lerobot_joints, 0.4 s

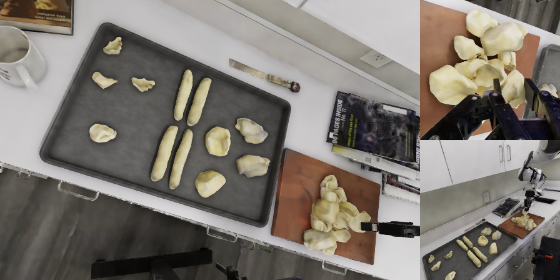R joints -51 28 -9 -105 23 106 -66, 332 -418 149, 6 50 -86, 11 86 50, 33. Camera 449 200 724, 19 -32 -93, -7 -95 32
{"j1.pos": -51.3, "j2.pos": 27.9, "j3.pos": -9.3, "j4.pos": -105.0, "j5.pos": 22.9, "j6.pos": 106.1, "j7.pos": -65.7, "grip.pos": 38}

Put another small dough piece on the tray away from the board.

{"j1.pos": -46.0, "j2.pos": 19.5, "j3.pos": -8.0, "j4.pos": -118.8, "j5.pos": 26.8, "j6.pos": 116.7, "j7.pos": -56.5, "grip.pos": 0}
